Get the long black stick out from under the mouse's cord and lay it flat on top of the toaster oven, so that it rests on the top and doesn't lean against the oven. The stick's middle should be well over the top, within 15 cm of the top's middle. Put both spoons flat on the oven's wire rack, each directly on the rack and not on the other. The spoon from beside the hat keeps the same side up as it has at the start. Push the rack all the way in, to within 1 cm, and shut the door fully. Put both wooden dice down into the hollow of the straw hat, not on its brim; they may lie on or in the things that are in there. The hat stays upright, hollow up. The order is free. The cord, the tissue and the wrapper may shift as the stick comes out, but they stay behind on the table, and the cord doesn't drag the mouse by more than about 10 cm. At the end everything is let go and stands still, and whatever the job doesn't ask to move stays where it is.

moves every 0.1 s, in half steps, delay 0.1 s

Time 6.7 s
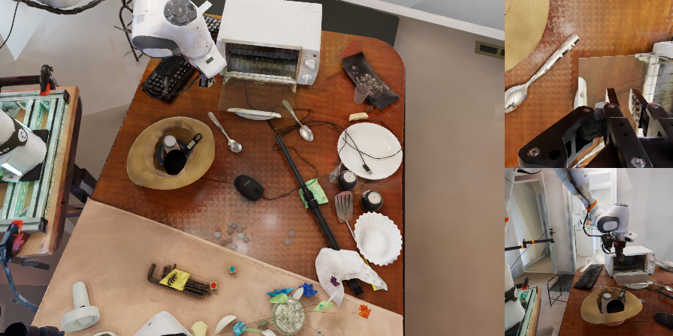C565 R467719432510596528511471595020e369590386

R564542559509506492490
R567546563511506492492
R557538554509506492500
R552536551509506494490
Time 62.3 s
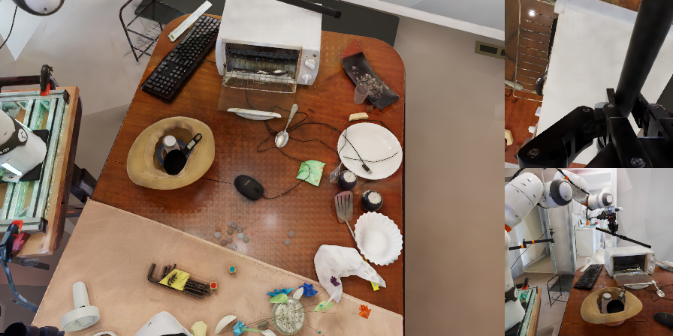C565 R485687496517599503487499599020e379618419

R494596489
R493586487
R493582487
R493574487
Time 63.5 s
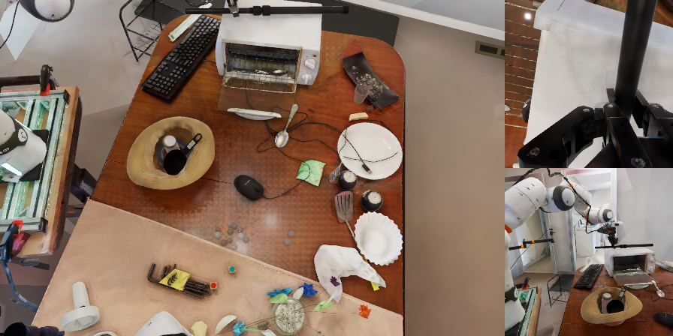C565 R484711496516599503487499599020e381624421

R499530486
R497524486
R497520486
R497514486
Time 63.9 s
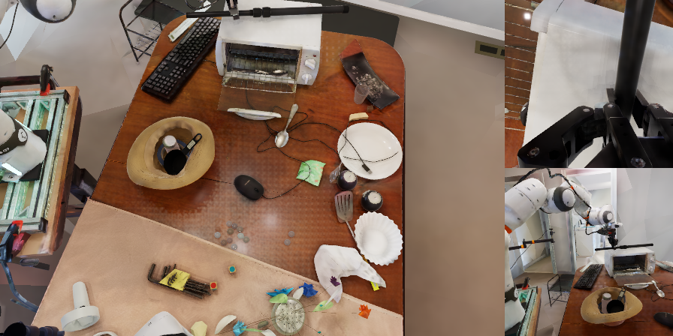C565 R484714496517599503487499599020e381624421

R497512486
R497510486
R498508488
R496504491
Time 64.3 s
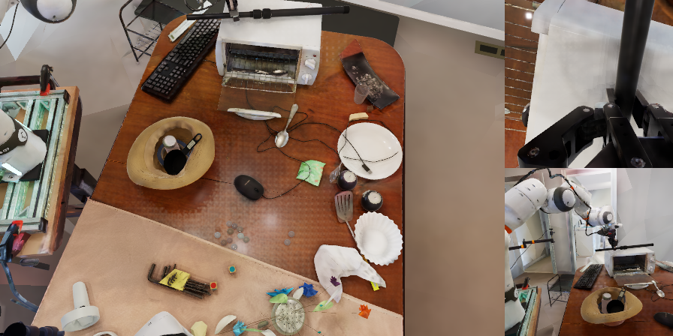C565 R485715495517598502488501599020e381625421

R497500494
R495496497
R496492499
R496492499
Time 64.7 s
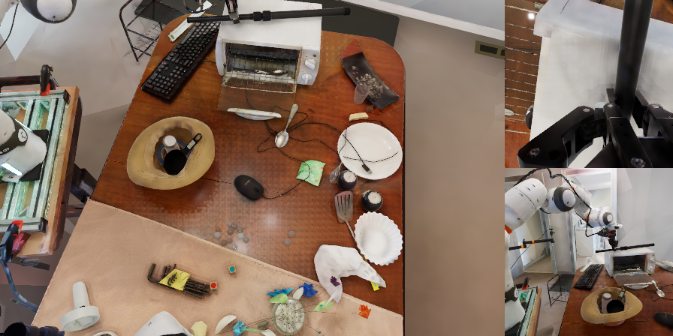C565 R485716494518598501489501599020e381624421

R496492501
R498494500
R498496502
hold
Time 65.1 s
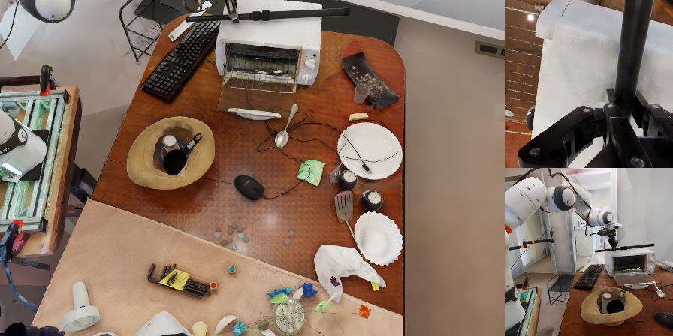C565 R484716494517599501489501599020e381624420

hold
hold
hold
R502500500500500500525
R502500500500500500525
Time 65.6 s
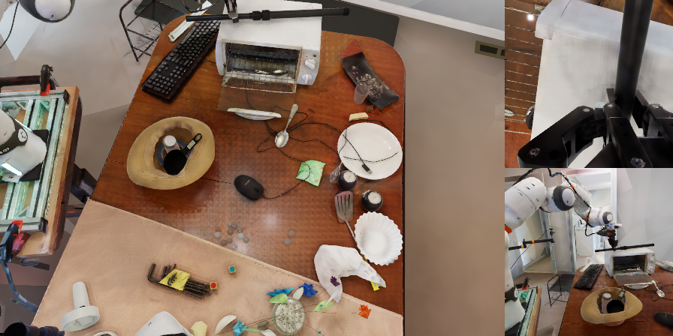C565 R484715494517598501489501599020e381623420

R502500500500500500525
R500502500500500500516
R500506500500500502506
R500506498
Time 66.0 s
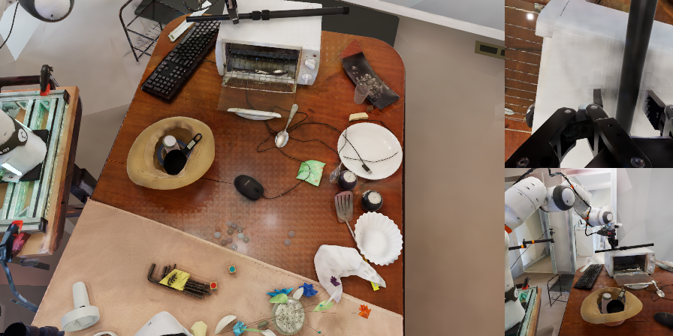C565 R484715494518598501489500599045e381623420

R500506498
R500506500
R498506500
R498506502
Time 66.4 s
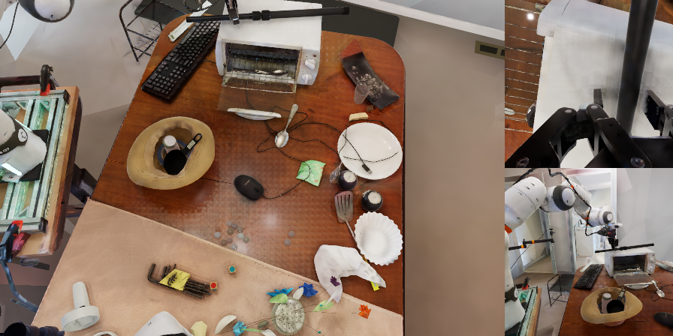C565 R484715494518598501489500599044e381623420

R498506502
R498504502
R498454500
R498402498
R501394471502490498500
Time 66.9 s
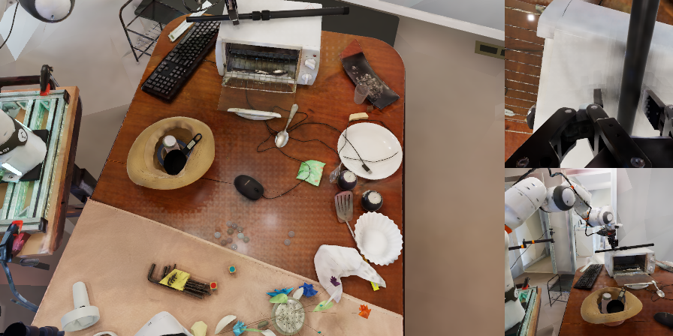C565 R484715494517599501489501599044e381623420

R501402443502482498500
R499430417502478498500
R495468399502474498500
R495492395503472495500
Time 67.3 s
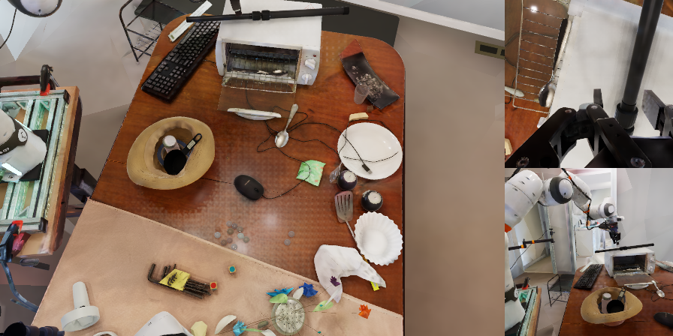C565 R487701487519598503483501599044e379615415

R493508398505470495500
R487508419503476495500
R487506421505476495500
R489504421505474493500
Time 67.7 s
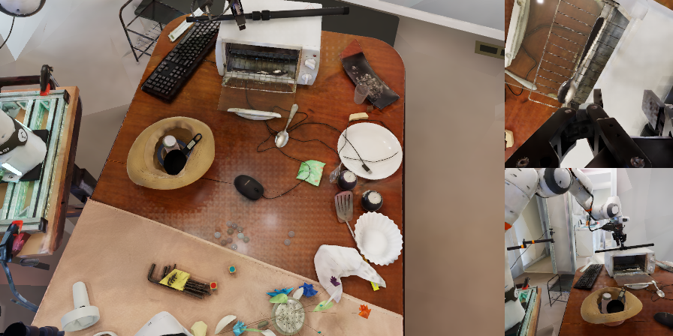C565 R489703473520598505472501596044e379607407

R494504414505472493500
R494500426505478493500
R500504425505476493500
R506508424504474491500
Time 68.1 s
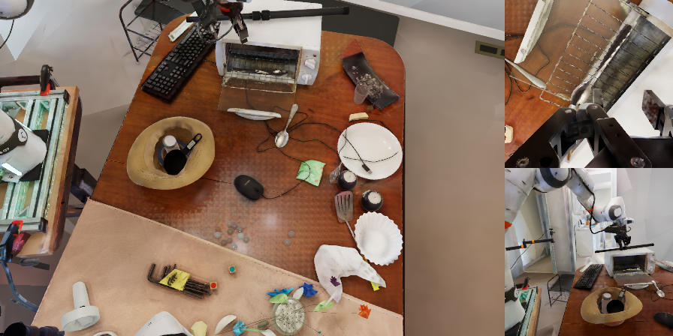C565 R490705462521597508461501592044e378603401

R513514418504470491500
R511512431504476491500
R518518434504476491500
R523522437502474491500
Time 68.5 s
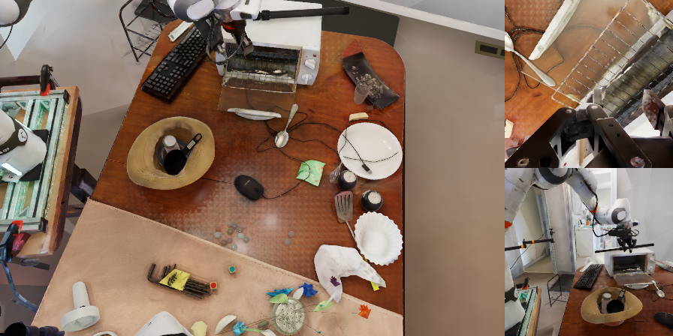C565 R492708451522597511451501587044e379601396

R531528435502470489500
R529524448502476489500
R540534452502476489500
R546544455502474489500
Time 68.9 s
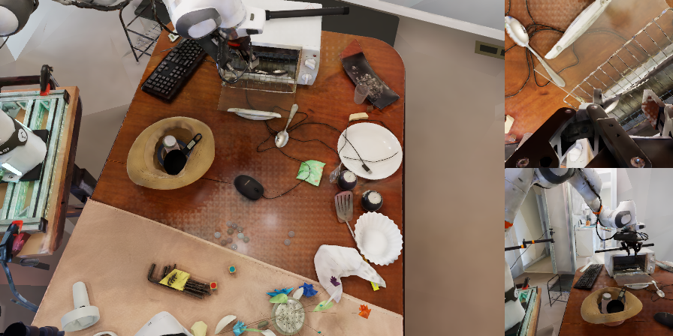C565 R496713440522596514440503580044e382602390

R556552453502470487500
R554542463504476489500
R562544464504476489494
R569546467504476487494
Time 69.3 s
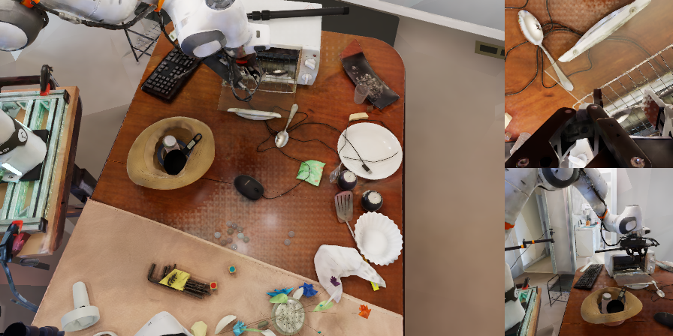C565 R500720432523596516431505572043e386606386

R577550463502474487500
R570544471502478487500
R573548468502478487500
R575550466501476486500
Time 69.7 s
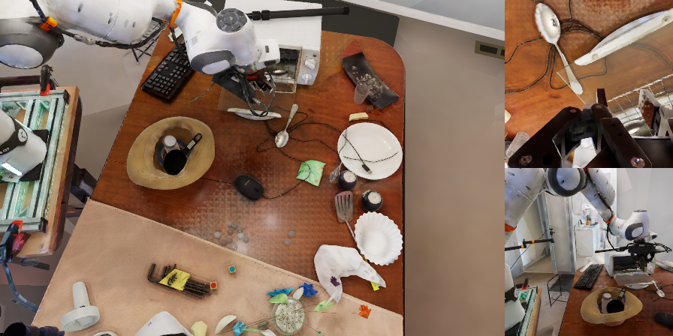C565 R507727426523595518423507564038e391613382

R578552463501474486500
R573546466501478486500
R569542469500480488495
R562536474500480488495
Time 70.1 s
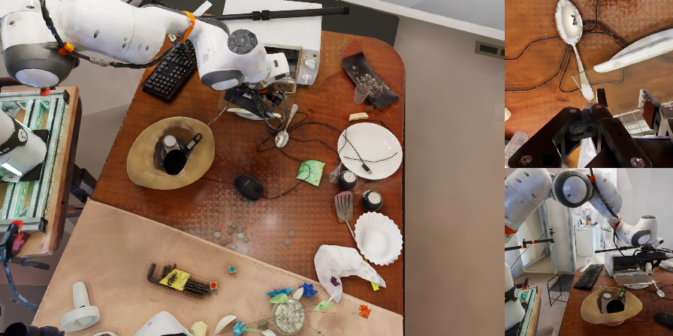C565 R514734420524595521417509555037e396621379

R557530479500482488500
R549526481498484490500
R543522482499486492500
R538520485499488492500
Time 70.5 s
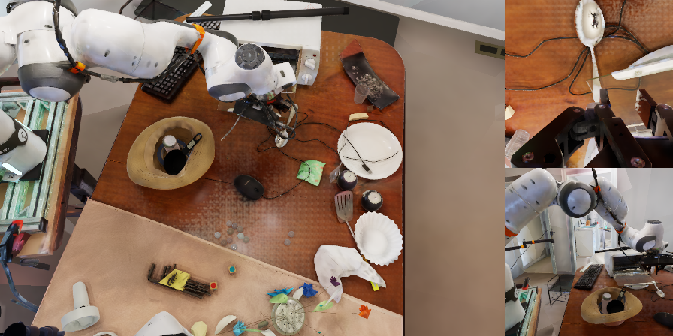C565 R519739417526594524414512549033e399628376

R532516488499490494500
R528514487497490494500
R526514487497490496500
R526514487497490496500
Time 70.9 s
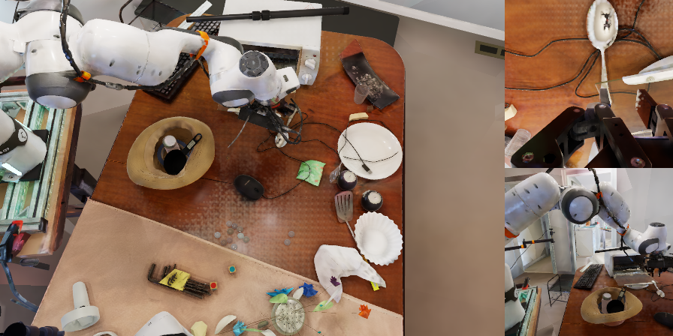C565 R522741415527593524412513546033e400633375

R522510490497492496500
R519508492497494496500
R515504495497494496500
R512502498497496496500
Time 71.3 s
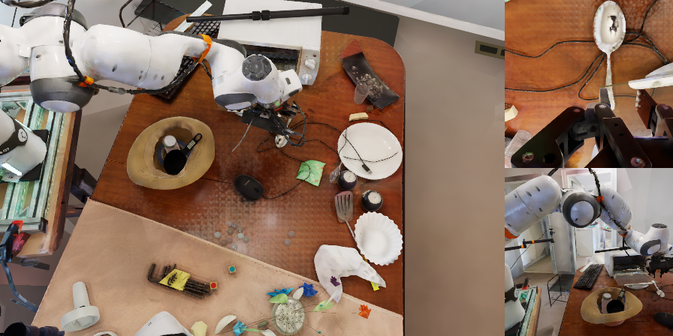C565 R524742414527593525412514545033e401635375

R512502498
R509502496
R509502496
R506502499
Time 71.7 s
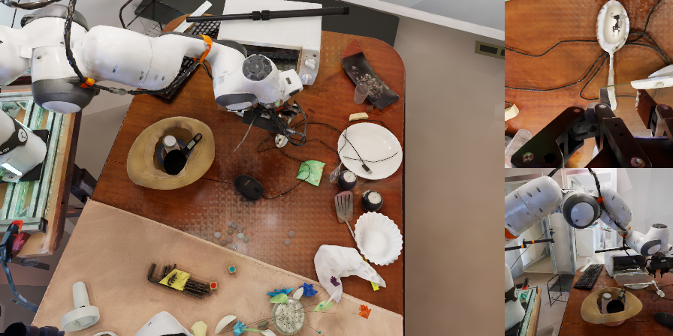C565 R525742414528593524411515544033e401636375

hold
hold
hold
hold
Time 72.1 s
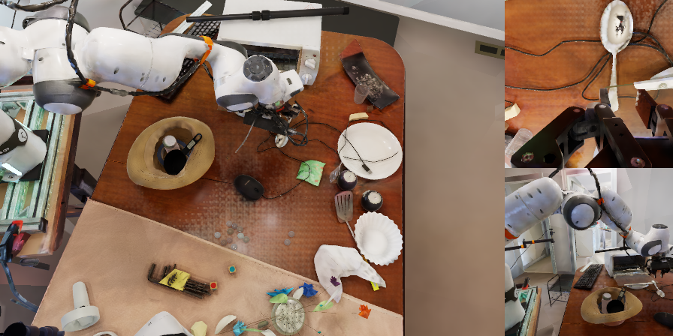C565 R525743414528593524411516543033e401637375

hold
R505528503500500502495
R512558508500500502495
R516576511
R521586512500502498500
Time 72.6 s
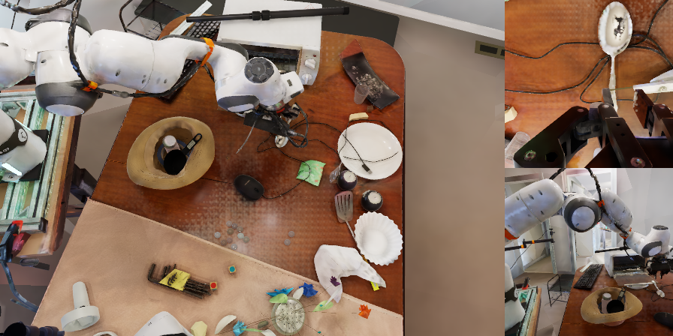C565 R525746414527593524411514543028e402640375

R523580512
R524566510
R523548506
R521538504
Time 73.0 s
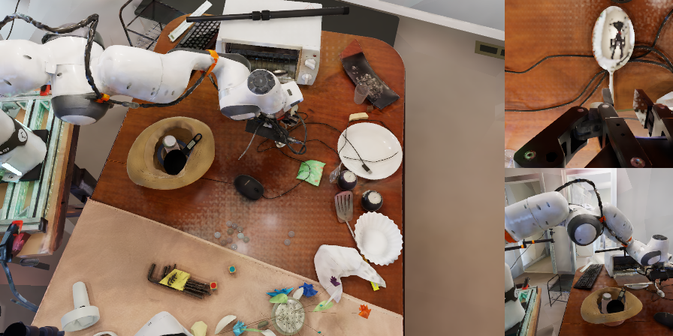C565 R526758416526593525411513543028e403651377

R518530501
R514526499
R512522500
R508516500
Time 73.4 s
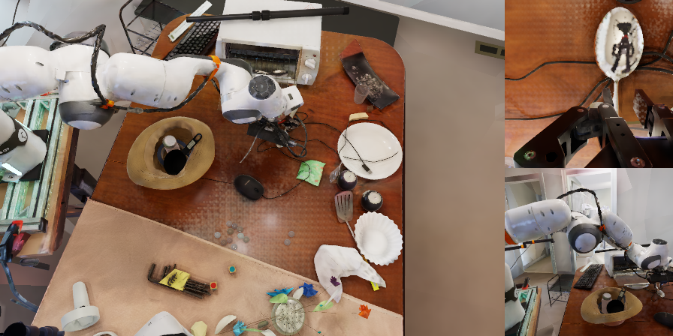C565 R528762416527593526411514544028e403657378

R508516500
R506516499
R506518499
R504514499
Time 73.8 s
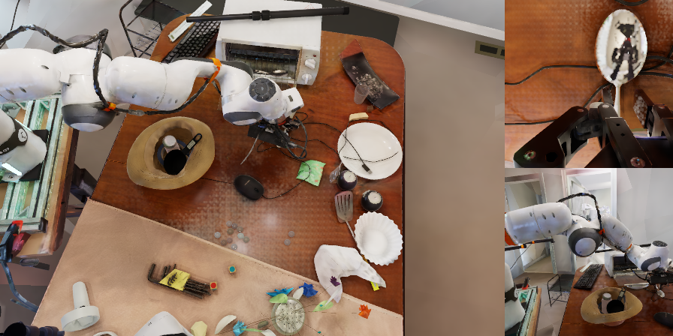C565 R528764416527593526411514544028e403660379

R504510499
R504504499
R504502499
R504500499498500498472
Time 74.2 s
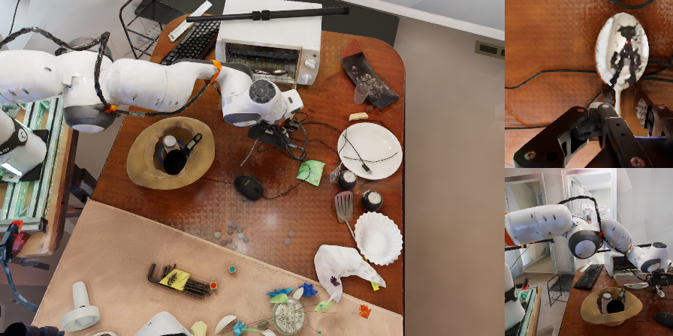C565 R528766416528593526411514544028e403662379

R504500499496500499472
R502502500498500500476
R500502502498502500483
R500502502500502500484
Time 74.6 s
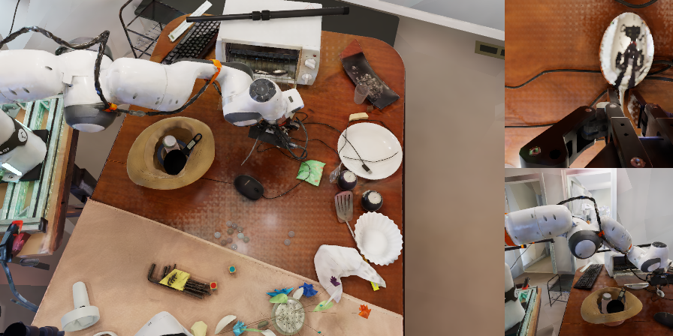C565 R529766416528593524411515543017e403662380

R500502500500502500484
hold
hold
hold
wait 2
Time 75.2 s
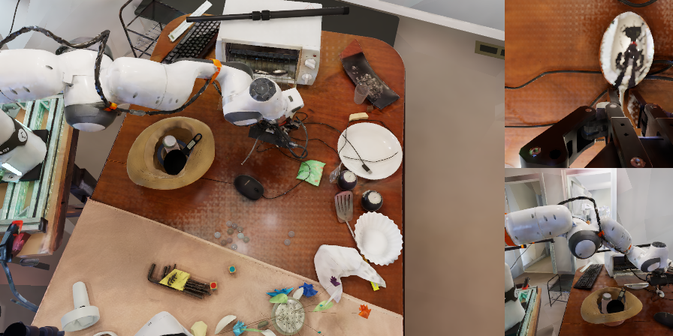C565 R529766416528593524411516543017e403663380

hold
hold
hold
R500502502500502500514
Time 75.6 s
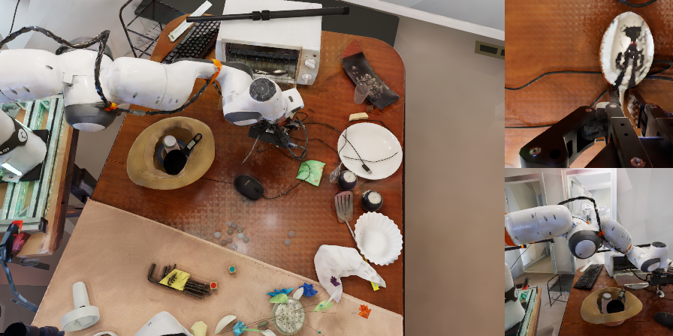C565 R529766416528593524411515544017e403663380

R501502504500500500506
R501500508500500500506
R504498509
R506496511
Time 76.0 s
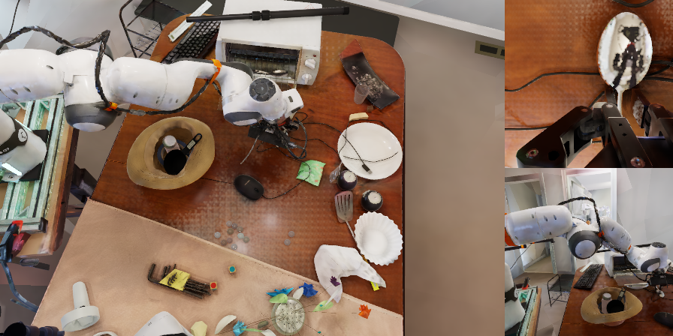C565 R529767416528593524412515544022e403663381

R508496511
R506496509
R505496505
R502496502500500502478
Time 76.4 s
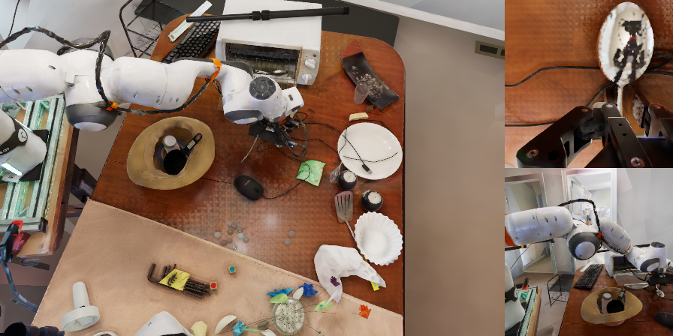C565 R529767418529593524412516544022e402664382

R502496500500500502478
R502496500500500502481
R500496500500498502491
R500496500500498500491
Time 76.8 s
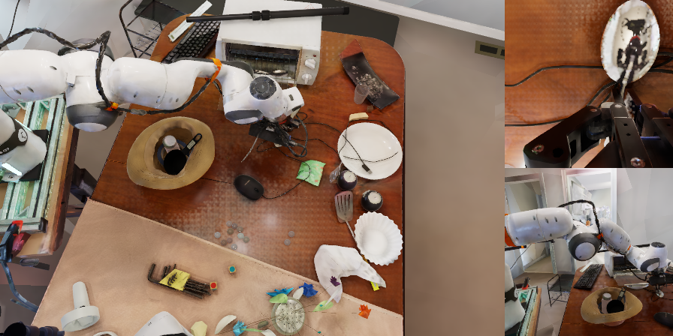C565 R530767418528593524412515544010e402665382

R500496500500500500491
hold
hold
hold
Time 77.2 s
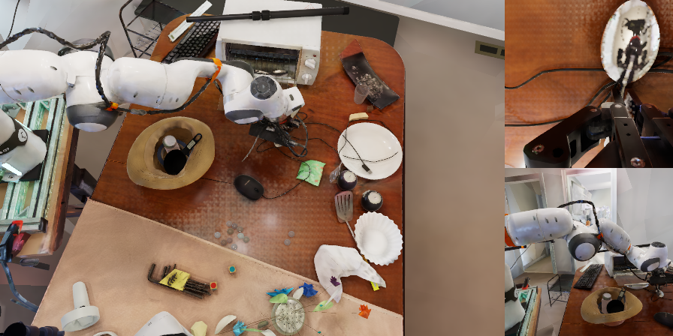C565 R530767418528593524412515544010e402665382

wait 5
R499490492500514500491
R495482485502528500491
R492482481502542502491
R486486478501548504491
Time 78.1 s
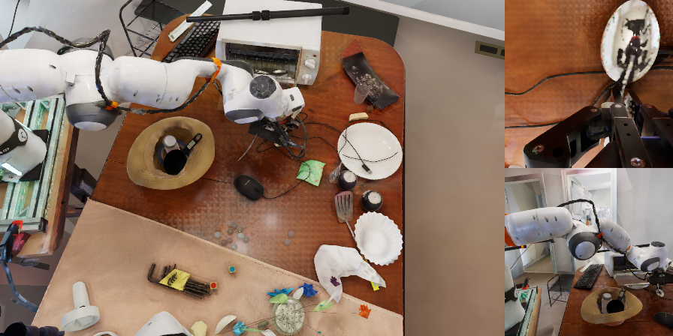C565 R531765417530593523415515551010e402664382

R482488479501552504491
R480492479501554504491
R478486480503554506491
R476478478503554506491
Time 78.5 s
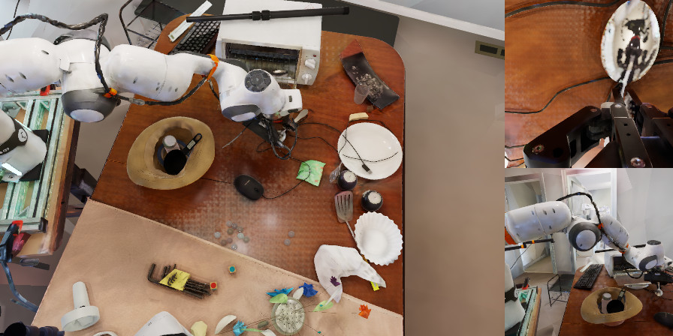C565 R530764415534593515431513571010e403658384

R474442479507552507491
R468410480512552508491
R462384483516550511491
R456370482519550513491
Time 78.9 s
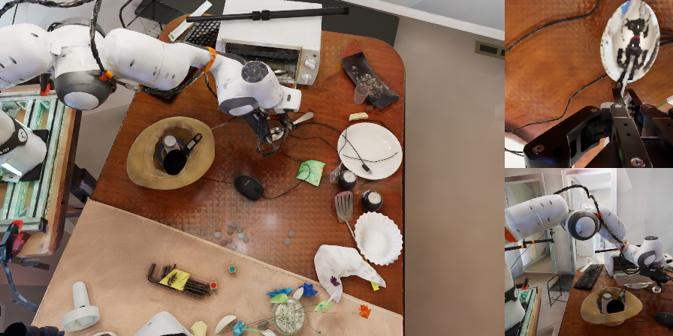C565 R530757413535593511452508587009e402649386

R454406484512536512491
R453448486506520511491
R456486492502510510491
R463510497500504508491
